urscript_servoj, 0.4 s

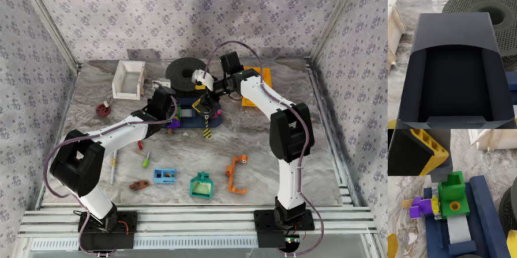R joints 22 118 97 -35 -45 -46, 425 -10 165, 12 80 -59, 99 -14 1, 80. L joints -35 96 61 -2 -26 -18, 425 112 148, 83 -2 -56, -4 -100 -2, 24. Camera -161 -6 947, 49 1 -87, -1 -100 -1
servoj([0.3808, 2.0509, 1.6997, -0.6078, -0.7769, -0.8073]) # right
rq_move(36) # right
servoj([-0.6088, 1.6839, 1.0560, -0.0340, -0.4489, -0.3126]) # left
rq_move(190) # left

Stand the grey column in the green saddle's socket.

rq_move(35) # right
servoj([-0.6218, 1.7175, 1.0682, 0.0730, -0.4984, -0.3170]) # left
rq_move(224) # left
